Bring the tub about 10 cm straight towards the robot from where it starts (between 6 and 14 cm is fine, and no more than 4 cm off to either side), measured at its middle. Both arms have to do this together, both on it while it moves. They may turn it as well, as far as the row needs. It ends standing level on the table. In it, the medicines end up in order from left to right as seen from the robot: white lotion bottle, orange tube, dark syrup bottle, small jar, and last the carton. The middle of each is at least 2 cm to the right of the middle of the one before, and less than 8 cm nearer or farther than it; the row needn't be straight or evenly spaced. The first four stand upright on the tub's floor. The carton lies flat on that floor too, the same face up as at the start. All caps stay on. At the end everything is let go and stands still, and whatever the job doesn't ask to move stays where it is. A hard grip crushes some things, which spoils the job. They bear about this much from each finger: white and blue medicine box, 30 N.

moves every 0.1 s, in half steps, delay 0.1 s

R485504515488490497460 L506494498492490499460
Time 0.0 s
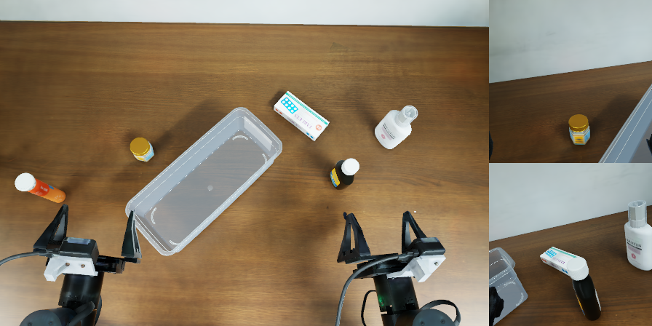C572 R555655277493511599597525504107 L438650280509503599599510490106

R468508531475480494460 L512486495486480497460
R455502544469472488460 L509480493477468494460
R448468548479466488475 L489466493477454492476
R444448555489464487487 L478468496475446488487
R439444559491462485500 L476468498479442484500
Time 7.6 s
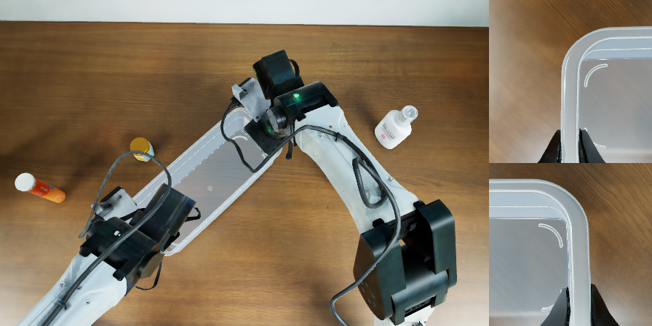C572 R507680326478595523573500569012 L451678273476594524572501569011

R509478481502508500495 L494488498500508500490
R517466461502518500490 L486476499500518500490
R525466434502530500490 L476476498500530500491
R526468424504536500490 L470484500500536502491
R517480436504530500490 L474494498498530502491
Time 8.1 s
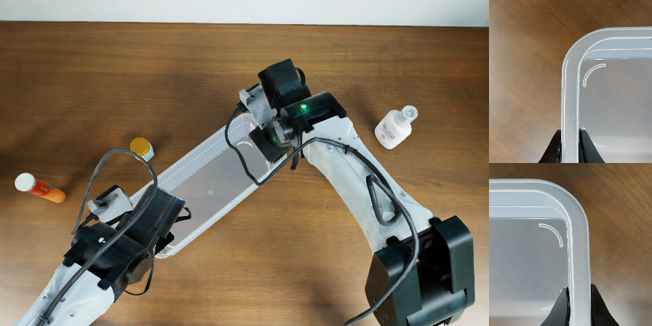C572 R510677319480595524579501561012 L449675272480594526579500562010

R517488434502532500490 L476500500498532502491
R516490426502534500490 L474504502498534502491
R515490435504530500490 L480504502498530502491
R515488433504532500490 L482500505500532504491
R512490427504534500490 L480502506500534504491
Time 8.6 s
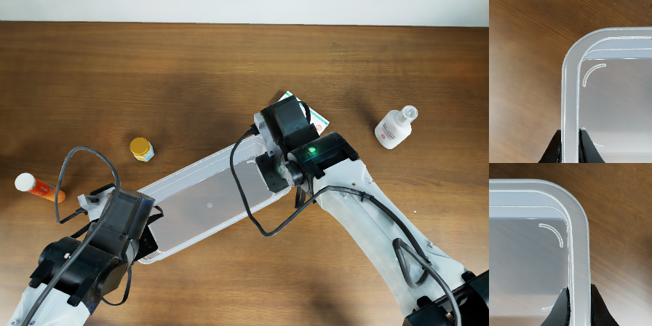C572 R514676305486595528590501543012 L445674272486594530590499544010

R509492435504530500490 L484504503498530504491
R507492431504534500490 L485502507500532504491
R506492423504536500490 L485504509500536504491
R503494434504532500490 L486504505498532504491
R503496438504530500490 L490504505498530504491
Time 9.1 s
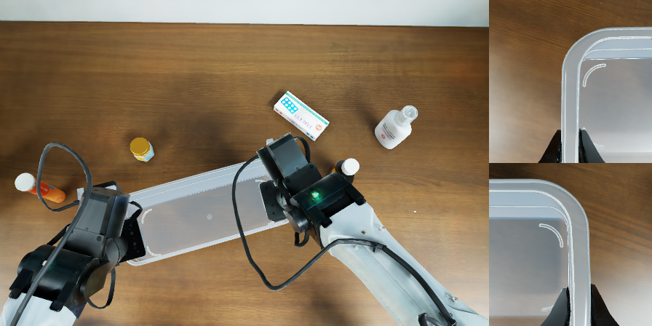C572 R517675291493595531597500524012 L442674273493594532597498525010

R501498442504528500490 L494508504498528504491
R501500444504526500490 L496508504498526504491
R500498452504522500490 L498508502498522504491
R499498464504518500490 L498508502500518504491
R500502472504514500490 L498512502500514504491
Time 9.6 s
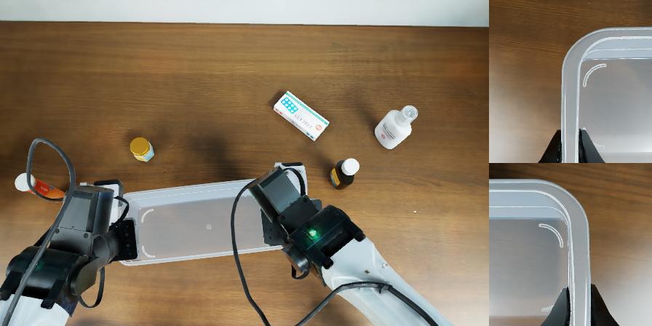C572 R518675281498595531600500509012 L441674274498594533599498510010

R498506478504512500490 L498514502500512504491
R498508478504510500490 L496514500498510504491
R496508480504510500490 L496514500498510504491
R499508482504510500490 L498514502498510504491
R499510484504508500490 L498514504500508504491
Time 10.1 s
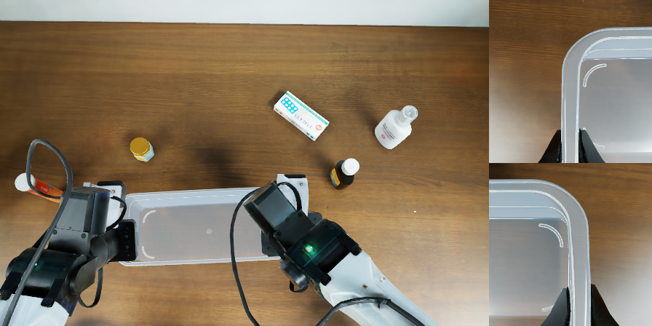C572 R518677276500595532600499502012 L441676275501594533600498504010

R499508488504508500490 L498514502500508504491
R497506492504506500490 L496510502498504504491
R498502496 L496506502
L498504502
L498504502
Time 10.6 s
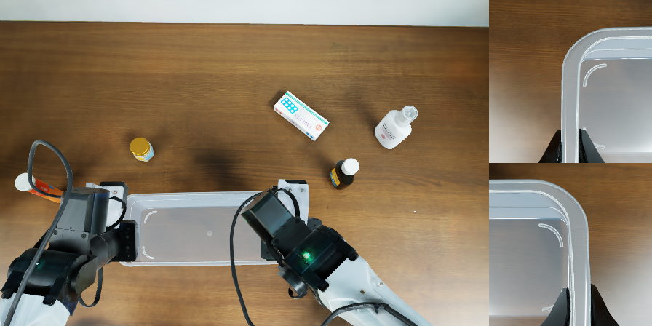C572 R518678274501595532600499500012 L441677275502594533600498502010

L498504502
L498504502
R498498504 L496502500
R498496504
R498496506
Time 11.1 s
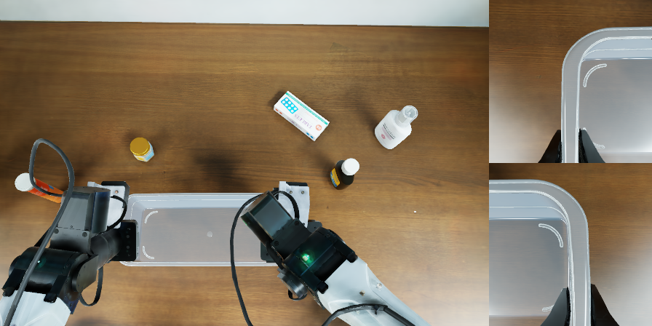C572 R518678274501595531600499498012 L441678275502594533600498500010

R498496506
R498496506
R498496506
R498494506
R498494506504498500540 L498500500500500502540
R498494506504498500540 L498502500500500502540
R504498502500498498540 L502500500500500500540
R506500500498500498532 L506500498500500498525
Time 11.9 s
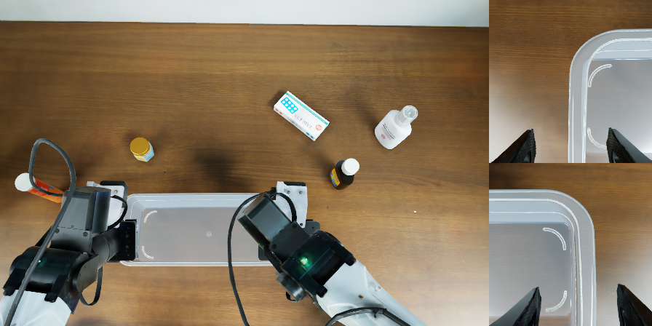C572 R517678274501594535600499498054 L439678275498594533600501501052

R504502500496500500524 L508500499500500496517
R504502500496500500508 L506500500500500496505
L506500500
L506500500
L504500500
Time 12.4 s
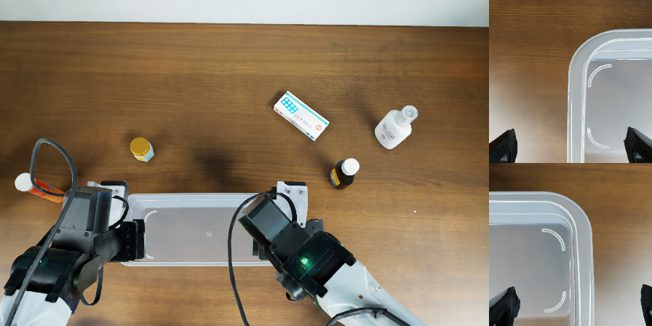C572 R517678274502594535600499498082 L440678275498594533600502501073

hold
hold
R493466513502496504500 L503476510504500498500
R488430527506494506500 L504450522508500497500
R500410554506484506500 L503424536508502497500
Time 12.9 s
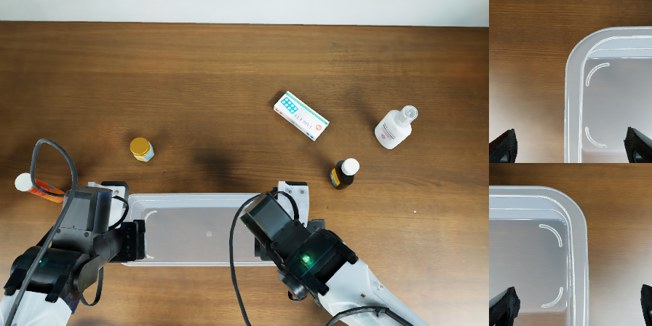C572 R518676274502595532600499499082 L440677275499595532600501501073

R516406571504472502500 L502406552508504499500
R526438578502462500500 L500422556502506500500
R521470581500454498500 L499440560498508500500
R517500567494454494500 L496456554498510500500
R512512569496454496500 L495466561498510502500
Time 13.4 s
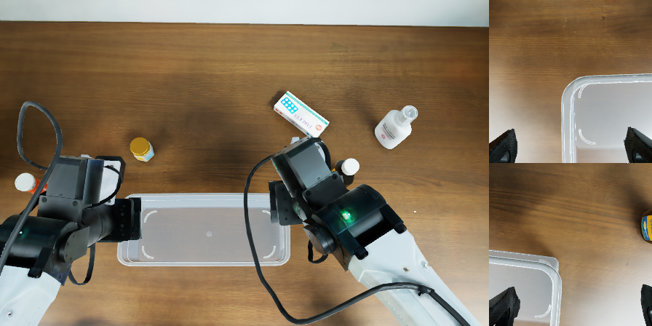C572 R523661289496594535599500512082 L441665283501595531600500498073

R510512573498454500500 L495472565500512502500
R508514576500456500500 L493478569500510502500
R506518580500456502500 L493482569500512500500
R507522582502454502500 L494484571500512500500
R509524584502456502500 L494486571500512502500
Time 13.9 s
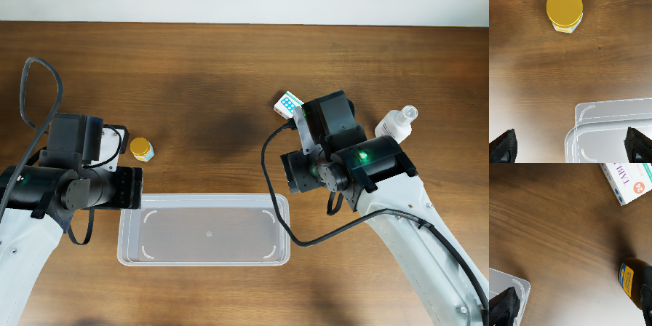C572 R529664304490595530594499534082 L442663295502596527600500493073

R509524582502456502500 L493490569500512502500
R507524584502456504500 L493494569500510502500
R509526582502456504500 L491496567500510500500
R508528580502456502500 L491506559500510500500
R510530575500456502500 L492512551500508500500
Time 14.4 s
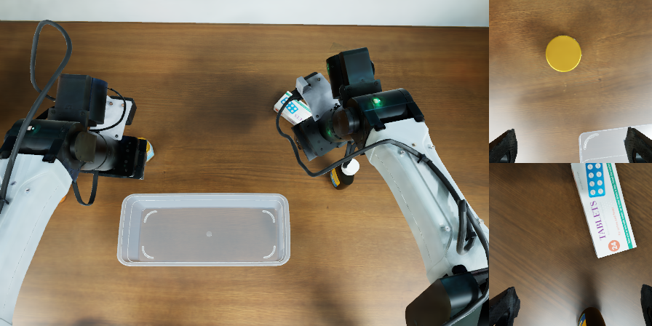C572 R533668322483594529584498555082 L442665308503597524599500488073

R508530572500460502500 L492516545502508502500
R505534560498466504500 L493516541504506502500
R498538546498472504500 L493514535504504502500
R493538535498476504500 L492510529
R492534527498480502500 L492506527
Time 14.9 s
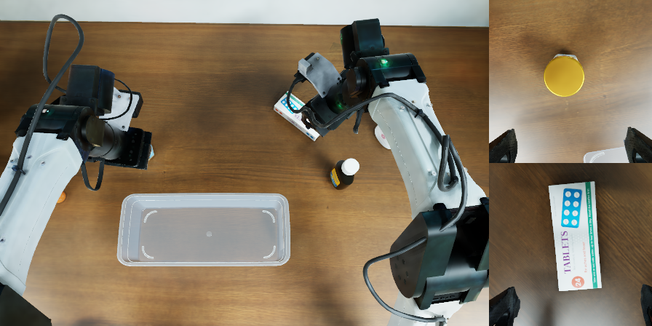C572 R537673335478594524571498570082 L442671313504598522599500485073

R491532517498488502500 L492504525506502500500
R489532511498492502500 L492504521
R489532507496496504500 L491506517
R487534509 L489510513
R487534511 L491512511
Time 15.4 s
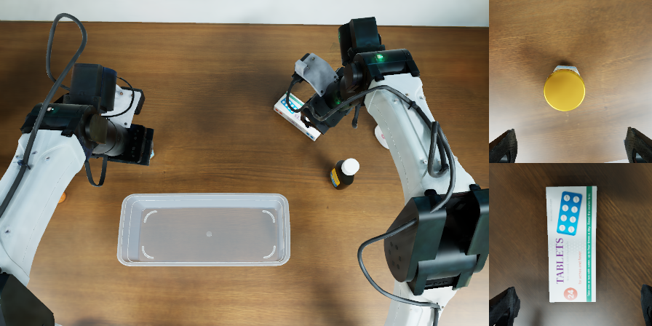C572 R537677337477595522567499575082 L443672316504597524599500485073

R485532511 L491514509
R487528509 L489514507
R486524505 L488512505
R488524503 L488510503
R486524501 L488508501
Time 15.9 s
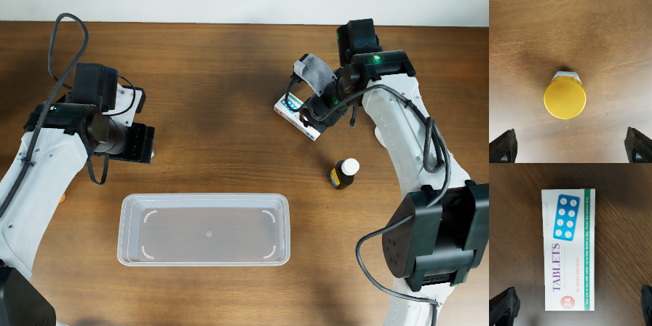C572 R536678338476595523567499575082 L443673317504597525599500485073

R486524501 L490508501
R490520499 L492506501
R494512498 L496506500
R496506498 L498504500
hold
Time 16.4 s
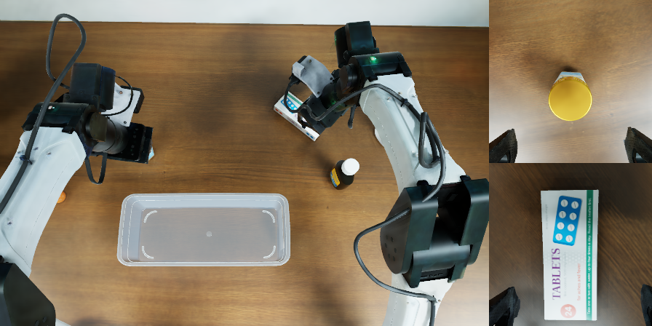C572 R536681339475594522566500575082 L442674317504597524599500484073

hold
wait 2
R490524499
R484542501
R479558494
R483556487492500499500
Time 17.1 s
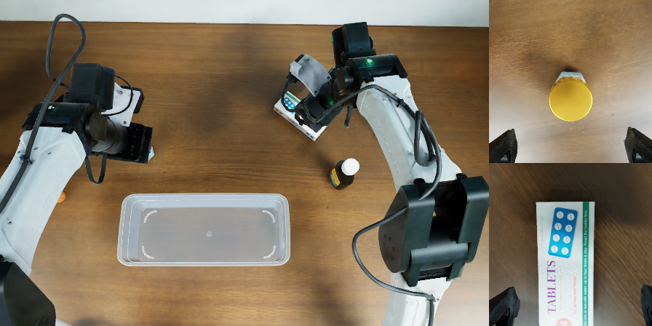C572 R534683341474594524566499575082 L441674317504597524599500484073

R489546491494500498500
R494534496
R496528496
R496528494
R497528492
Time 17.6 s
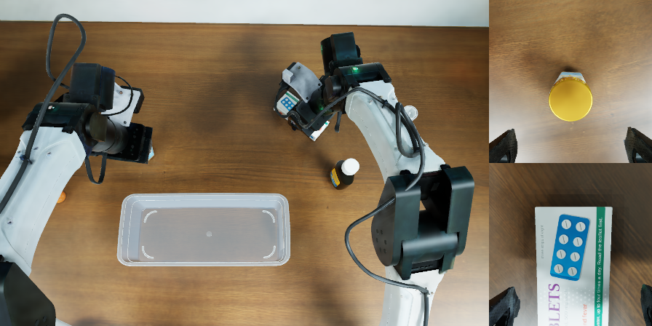C572 R531690342474594523566500576082 L441674317504597524599500484073

R498528494
R498528494
R498526494
R497518492
R499512492
